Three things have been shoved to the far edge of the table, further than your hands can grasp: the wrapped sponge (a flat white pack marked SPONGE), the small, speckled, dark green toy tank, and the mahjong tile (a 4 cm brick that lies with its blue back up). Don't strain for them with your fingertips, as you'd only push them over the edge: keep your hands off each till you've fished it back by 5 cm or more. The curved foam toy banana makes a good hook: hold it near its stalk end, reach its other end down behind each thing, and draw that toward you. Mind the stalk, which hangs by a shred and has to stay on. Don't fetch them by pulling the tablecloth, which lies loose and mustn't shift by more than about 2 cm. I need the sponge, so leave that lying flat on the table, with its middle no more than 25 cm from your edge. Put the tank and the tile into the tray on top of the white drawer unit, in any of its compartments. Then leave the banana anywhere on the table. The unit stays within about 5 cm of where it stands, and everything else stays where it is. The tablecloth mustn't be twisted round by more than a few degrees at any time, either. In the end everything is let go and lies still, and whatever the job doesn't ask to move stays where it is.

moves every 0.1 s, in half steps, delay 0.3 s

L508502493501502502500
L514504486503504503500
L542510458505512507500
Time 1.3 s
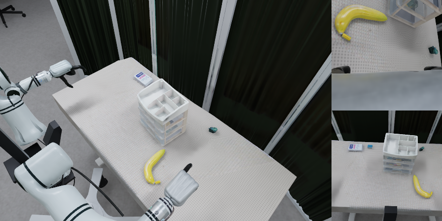C550 R514695331496573569562448559106e470627261 L377693471557581514564446554105e309625432

L565516436506518510500
L582520419506522510492
L583522414509522512492
L586522411509524512493
L586522411507524512500
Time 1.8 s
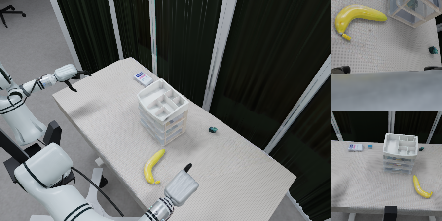C550 R514695331496573569562448559106e470627261 L387696462552584514573448544104e311627434

L584522412508524514495
L584522412507524512500
L584522412507524512500
L586522413509524512500
L586520411509524512493
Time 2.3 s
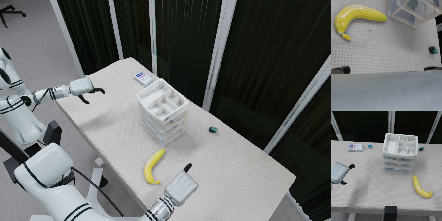C550 R514695331496573569562448559106e470627261 L408702441542589514587455522091e320635437

L583520410507524512493
L583520410507524512494
L584522412509524512500
L584522407507524512495
L583522410509524512500
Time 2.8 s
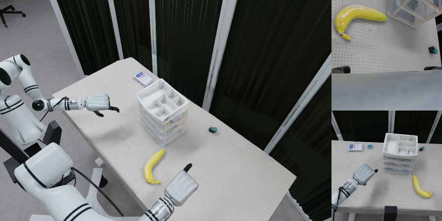C550 R514695331496573569562448559106e470627261 L429708419534593516594466497081e336645440

L583522410509526512500
L582522412510526513500
L582522412510524513495
L582522412509524512495
L581522411509526512500
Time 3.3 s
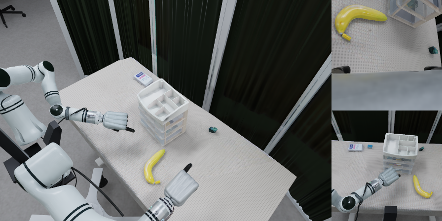C550 R514695331496573569562448559106e470627261 L451715397526595519594479473074e362652437

L580522413511526513500
L576522419511524513500
L571520423511522511500
L547512450507514506500
L525506471503508503500
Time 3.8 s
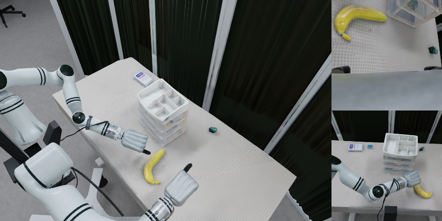C550 R514695331496573569562448559106e470627261 L471721375520595523587494450069e389648425

L509506490
L502500495
Le506492498
hold
hold
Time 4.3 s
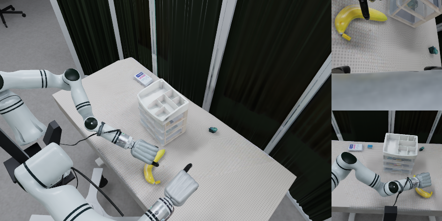C550 R514695331496573569562448559106e470627261 L480723365518595526582500443069e400644416

hold
hold
L503506501
L503514503
L503530503
L503540501
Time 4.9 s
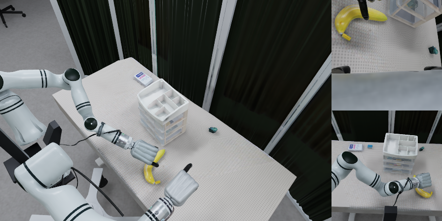C550 R514695331496573569562448559106e470627261 L480723365518595526582500442069e400644415

L500542500
L497538499
L497526499e504506488
L499518498e508496488
L500508500502502499460
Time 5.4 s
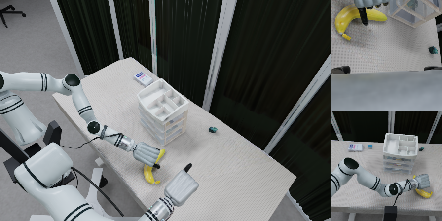C550 R514695331496573569562448559106e470627261 L482731366518595526582500442069e399649413

L500504500500500500460
L499502496498500501465
L497502497498500501471
L497502497500500500471
L497502499501500502471
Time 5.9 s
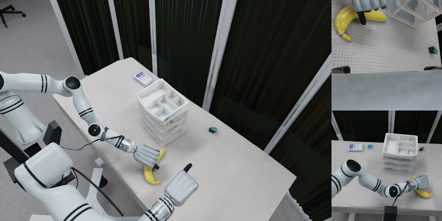C550 R514695331496573569562448559106e470627261 L482734366518595526582500442034e399650411

hold
hold
hold
hold
L497496499
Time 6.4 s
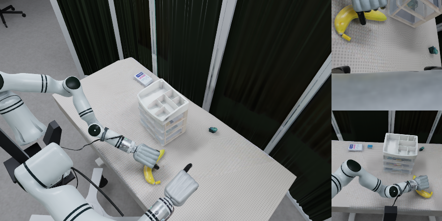C550 R514695331496573569562448559106e470627261 L481734366518595525582500443034e399650411

L495490498
L486472497
L478454498499500498490
L453456512499506496490
L431464527499512496490e472462567
L418480555499516498490e446466583
L415486574499518498490
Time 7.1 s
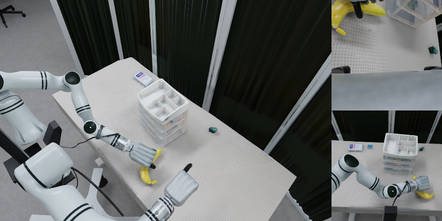C550 R514695331496573569562448559106e470627261 L476728365518595525580500441034e398645416

L417498590500516500490
L424500592502518499490
L429500594504518499490
L462498562506510498490
L464500568509512495490
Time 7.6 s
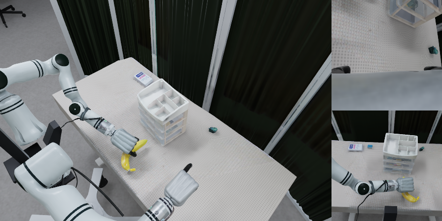C550 R514695331496573569562448559106e470627261 L455724380522596519570497429034e381639436

L444496577500516496490
L427502605509520495490
L428496597506520493490
L429496594502520495490
L428498592501520497490
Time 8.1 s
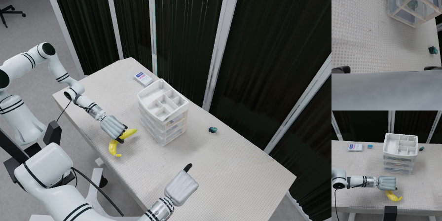C550 R514695331496573569562448559106e470627261 L439725399524596516561497421034e366631444

L428500592503520497490
L434502584503518497490
L441504574501516497490
L456508552499512496490
L469514536499508496490
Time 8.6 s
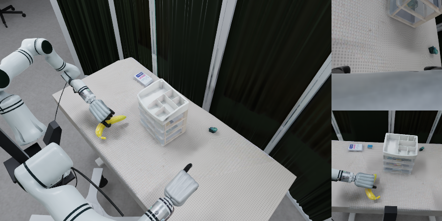C550 R514695331496573569562448559106e470627261 L420725423529595513547498412034e363628446

L484522515
L495528504
L500526496
L501526497
L501516497
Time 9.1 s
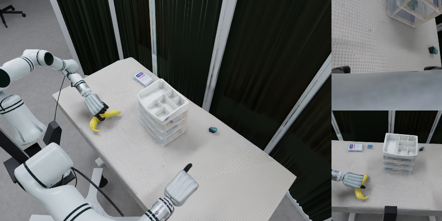C550 R514695331496573569562448559106e470627261 L412729434531594511540497408034e360640443

L501508497
hold
hold
hold
hold
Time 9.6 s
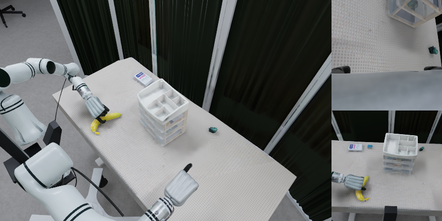C550 R514695331496573569562448559106e470627261 L412734434531594511540497408034e360648440

L499498498500500500527
L499500498500500500527
L501500502500500500522
L501500502500500500506
hold
hold
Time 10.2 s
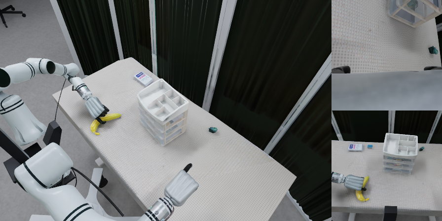C550 R514695331496573569562448559106e470627261 L411734433531594510540497408047e360648440

hold
L501494502
L501488502
L503470501
L503458501
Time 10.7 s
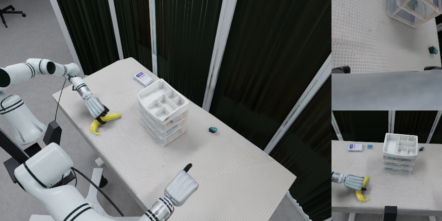C550 R514695331496573569562448559106e470627261 L411733433531594510540496408049e360647440

L499464498504492499500
L496478495507486497500
L493488488507478497500
L495494487509472495500
L488498481509464496505
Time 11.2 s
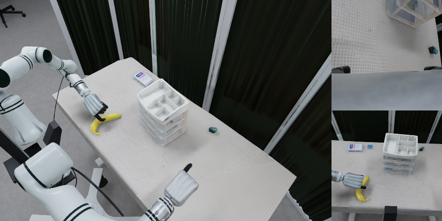C550 R514695331496573569562448559106e470627261 L411727433532594513543498410049e358635445

L488498479510460494505
L484496476512456491505
L482496477512452491500
L481496473510450492500
L482496470509450490500
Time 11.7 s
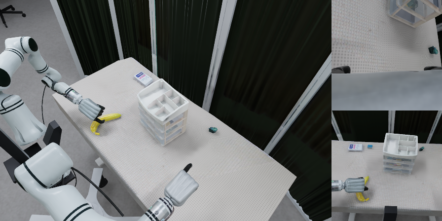C550 R514695331496573569562448559106e470627261 L409725429533588534566504425051e344627446

L481496469508450488500
L482494470510450487500e401600395
L480492471509450486500e421600378
L481492473509452484500
L486496482506466489500
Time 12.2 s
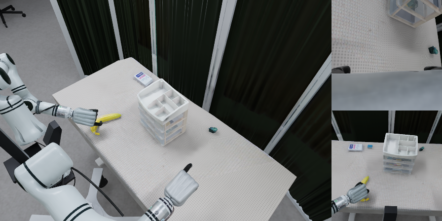C550 R514695331496573569562448559106e470627261 L404724423521578560592506460052e318642434

L491500488502480495500
L495498498501492497500
hold
hold
hold
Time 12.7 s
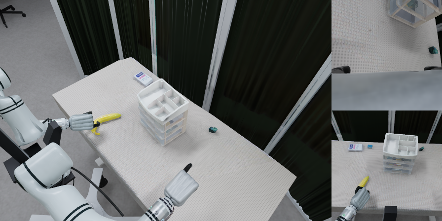C550 R514695331496573569562448559106e470627261 L400723419508572569599499489052e308659411

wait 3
L503508501
L503514501
L505526502
L506536504
L503536503
L503532503
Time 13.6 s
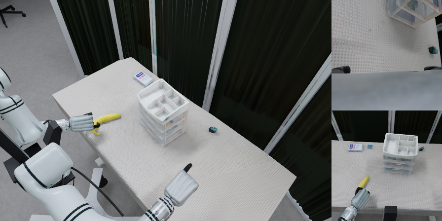C550 R514695331496573569562448559106e470627261 L400725418508572569599499489052e309660410

L504522500
L503512501
L503504501502498499460
L502502499502498499460
L502500499500500500472
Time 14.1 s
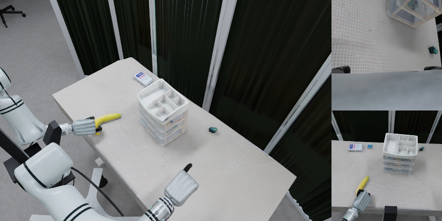C550 R514695331496573569562448559106e470627261 L400733419508572569599499489052e312664409

L501500502500500500474
L500500500500500500474
L500500500500500500474
hold
hold
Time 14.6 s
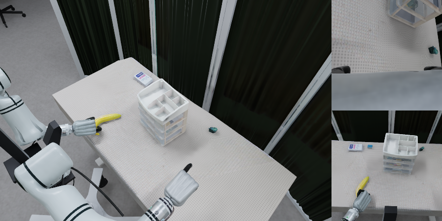C550 R514695331496573569562448559106e470627261 L401734419508571570599499490032e312664409

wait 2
L500492500
L500486500
L506466510503502503490
L511452522509504507490
L529448557522512519490
L546452585532520533490
L558454604536524538490
L563458607537526539490
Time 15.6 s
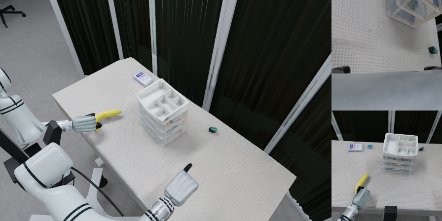C550 R514695331496573569562448559106e470627261 L402726423506567574599506487032e312660413

L564460610537524541490
L562460611540526542490
L561458614543528544490
L559456619543528544490
L558456617543528544490
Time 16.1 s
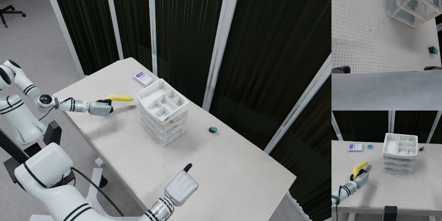C550 R514695331496573569562448559106e470627261 L416717447506541591586545475032e324649434

L556456616543528544490e622380504
L556458616543526544490e620398483
L556456618543526545490
L554462616541526544490
L553464615540526542490
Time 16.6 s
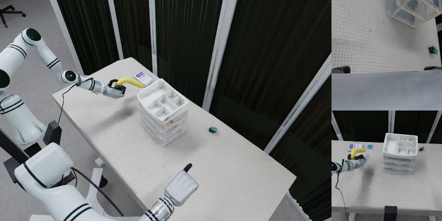C550 R514695331496573569562448559106e470627261 L432706476522509597554582481032e356618447

L545480600536524542490
L541490585529524540490
L532500567521520537490
L527504554517516534490
L521510537511514528490
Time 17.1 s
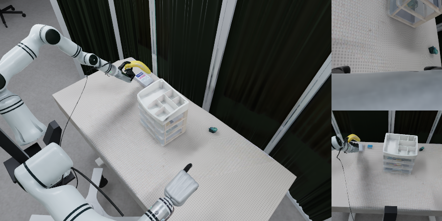C550 R514695331496573569562448559106e470627261 L447697507548486587512599509032e384609437

L515512527507512523490e503564497
L505510518504506516490
L503508507502502510490
L503504503
hold
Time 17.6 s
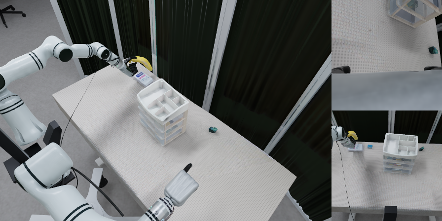C550 R514695331496573569562448559106e470627261 L452697519561490578489597520032e392622432

L496502501
L496502500
L496502500
L501498502
L503496503
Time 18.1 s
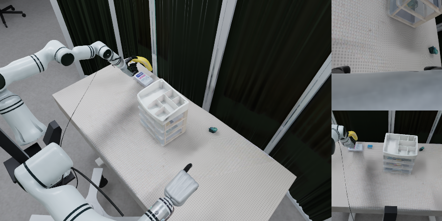C550 R514695331496573569562448559106e470627261 L453698520562492578486597521032e392626432

hold
L497508497
L497504499
hold
hold
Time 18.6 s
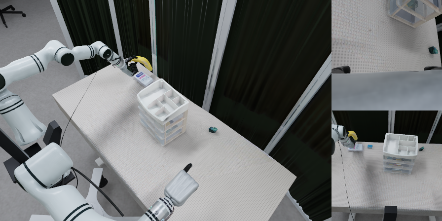C550 R514695331496573569562448559106e470627261 L453698520562491578487597521032e392626432

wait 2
L499504498499500498490
L499508498499498496490
L498522494
L500530494500500496490
L496532489497500499490
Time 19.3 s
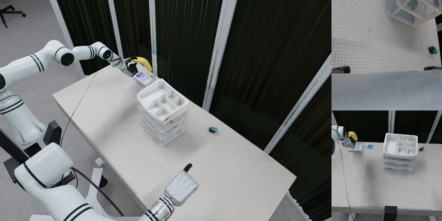C550 R514695331496573569562448559106e470627261 L453699520562492578487597521032e392627432

L491526488
L482504481485500512490
L468484474474498521490
L468468472476498520490
L463476465475498518490
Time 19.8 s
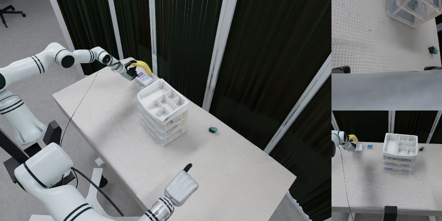C550 R514695331496573569562448559106e470627261 L450705517561494579486597518032e391628432

L462484463479498517490
L465486464482498514490
L477490475490500508490
L485496484
L497496493
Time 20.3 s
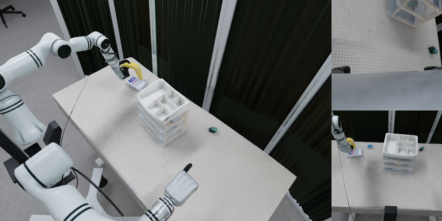C550 R514695331496573569562448559106e470627261 L441700510558521578469595497031e391618433

L499496498
L503496501
L504498500
L502498499
hold
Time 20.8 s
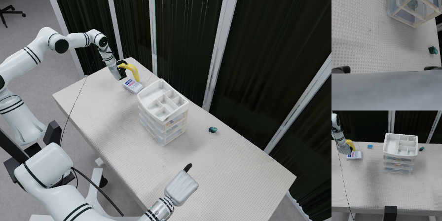C550 R514695331496573569562448559106e470627261 L438700507558525578467594494031e390612433

hold
L503496503
hold
hold
hold
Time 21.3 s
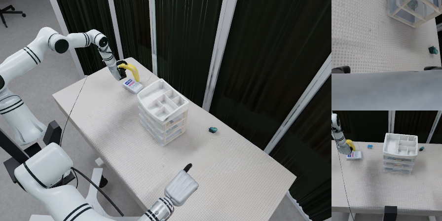C550 R514695331496573569562448559106e470627261 L438700507558525578467594494031e390612433

hold
L497502493499502503490
L494502485498504505490
L487500473
L482498464501504502490
L475498458
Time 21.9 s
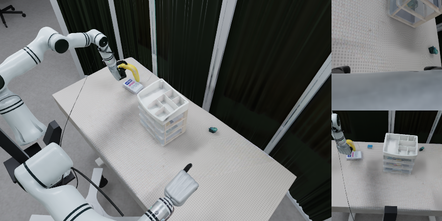C550 R514695331496573569562448559106e470627261 L438700506558526577466594494031e391611433

L471496458
L469494458
L469494458
L468496461
L466498462e483466494
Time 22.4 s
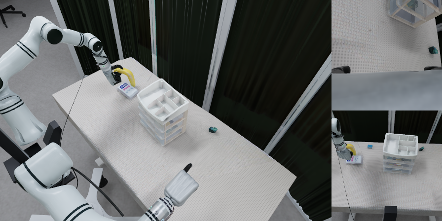C550 R514695331496573569562448559106e470627261 L432700495560527575464593495031e390599429

L475496473e484476498
L491496482
L502496493
hold
L503496501
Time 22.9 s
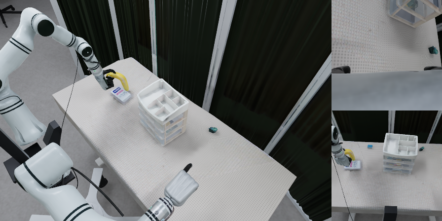C550 R514695331496573569562448559106e470627261 L423700486559528576464593495031e387591427

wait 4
L496500495
L489500489
L472500479
L461500470
L456500464
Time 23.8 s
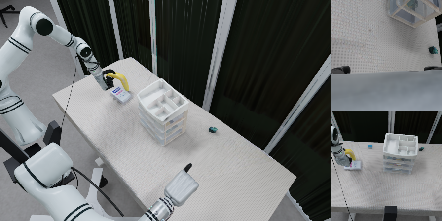C550 R514695331496573569562448559106e470627261 L423700485560527575465593495031e387589426

L456500464501498502490
L457500465
L457500465500498500490
L457500465500496500490
L457500465
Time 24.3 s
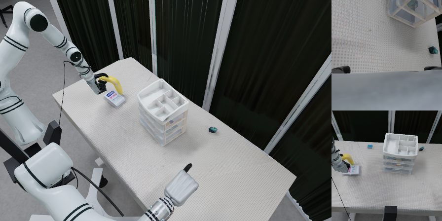C550 R514695331496573569562448559106e470627261 L414700478559527576464593495031e385585424

L469500476500498500490
L479500485
L493498494
hold
hold
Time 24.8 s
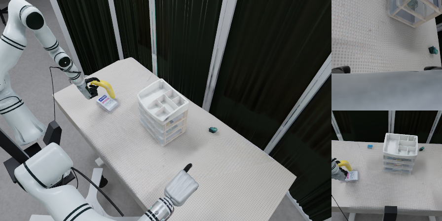C550 R514695331496573569562448559106e470627261 L404700469558527577464593494031e385581422

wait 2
L501496504
L504494505
L510480509
L513468512501502502490
L518460514
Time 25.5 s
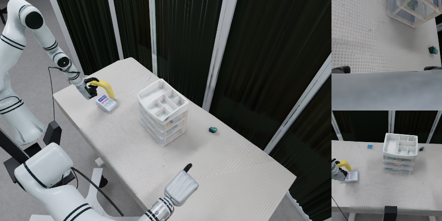C550 R514695331496573569562448559106e470627261 L403699468558527577464593494031e384581422

L520458512502502499490
L552472525506506493490
L584488538509508490490
L606500547513510489490
L611508547513510489490
